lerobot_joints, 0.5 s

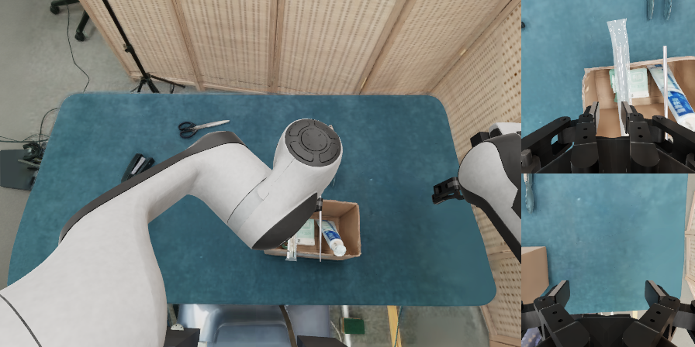R joints -9 -11 -15 -135 -4 124 -66, 430 -450 263, -1 0 -100, -1 -100 0, 85. L joints 0 -1 -41 -129 1 129 -79, 398 -82 230, 2 1 -100, -12 -99 -1, 27. Camera 229 -33 852, 37 2 -93, 6 -100 0
{"right_j1.pos": -9.2, "right_j2.pos": -10.6, "right_j3.pos": -15.2, "right_j4.pos": -134.7, "right_j5.pos": -3.9, "right_j6.pos": 123.9, "right_j7.pos": -66.2, "right_grip.pos": 100, "left_j1.pos": 0.4, "left_j2.pos": -1.1, "left_j3.pos": -40.9, "left_j4.pos": -129.4, "left_j5.pos": 0.7, "left_j6.pos": 128.8, "left_j7.pos": -78.9, "left_grip.pos": 31}

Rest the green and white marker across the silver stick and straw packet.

{"right_j1.pos": -9.2, "right_j2.pos": -10.6, "right_j3.pos": -15.2, "right_j4.pos": -134.7, "right_j5.pos": -3.9, "right_j6.pos": 123.9, "right_j7.pos": -66.2, "right_grip.pos": 100, "left_j1.pos": 5.1, "left_j2.pos": -0.7, "left_j3.pos": -35.4, "left_j4.pos": -131.8, "left_j5.pos": -0.3, "left_j6.pos": 131.4, "left_j7.pos": -48.0, "left_grip.pos": 31}
